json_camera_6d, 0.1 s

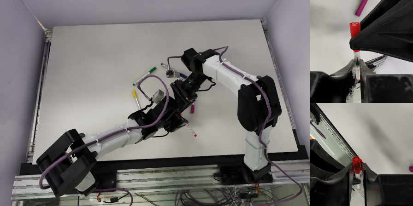R 95 27 844, -58 65 50, 59 -9 80, 14. L 115 74 823, 57 -10 81, 60 -62 -50, 9. Camera 884, 1 -36 -93
{"right": {"position": [0.095, 0.027, 0.844], "rotation": [-0.564, -0.756, 0.332, 0.592, -0.090, 0.800], "gripper": 0.014}, "left": {"position": [0.115, 0.074, 0.823], "rotation": [-0.555, -0.777, 0.299, 0.602, -0.623, -0.500], "gripper": 0.009}}

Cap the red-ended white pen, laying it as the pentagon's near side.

{"right": {"position": [0.092, 0.020, 0.843], "rotation": [-0.557, -0.773, 0.303, 0.588, -0.110, 0.801], "gripper": 0.000}, "left": {"position": [0.120, 0.079, 0.820], "rotation": [-0.556, -0.777, 0.297, 0.595, -0.621, -0.510], "gripper": 0.000}}
